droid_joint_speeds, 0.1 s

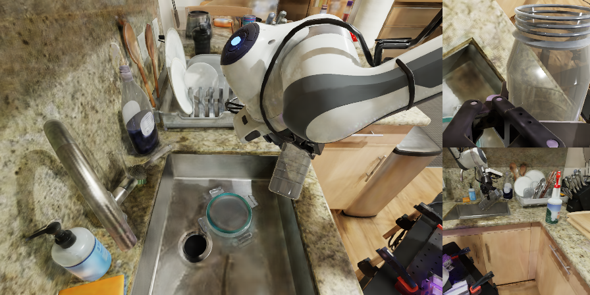R joints 22 20 14 -104 -27 96 -63, 480 214 289, -12 -55 -83, -93 -22 28, 74. Camera 281 604 673, 58 -43 -69, -58 -81 1

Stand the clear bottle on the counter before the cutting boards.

[-0.16, -0.34, -0.19, -0.55, -0.54, 0.31, -0.03, 0.62]
